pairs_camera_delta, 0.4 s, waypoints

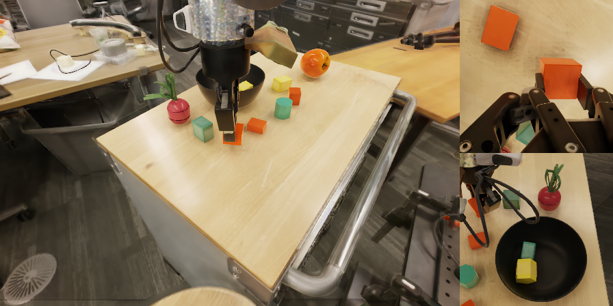R 1 -44 435, 6 74 67, -8 67 -74, 38. Camera 313, -2 -71 -70

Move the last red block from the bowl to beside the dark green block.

position x=+3 y=+7 z=+11 rotation rx=+2.2 ry=+0.7 rz=-0.7 grip=-38
